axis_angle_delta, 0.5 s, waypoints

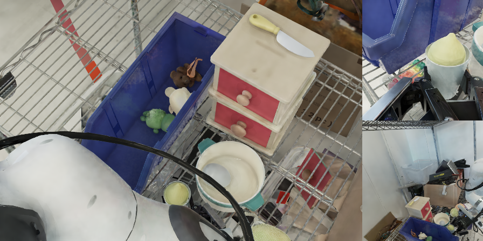R 586 -30 20, 56 76 -34, 81 -59 0, 42. Camera 357 -240 917, 35 31 -88, 66 -75 0

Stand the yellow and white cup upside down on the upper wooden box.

position: -0.2 0.1 0.9; rotation: -0.46 -0.40 0.79 1.5; gripper: 0.2
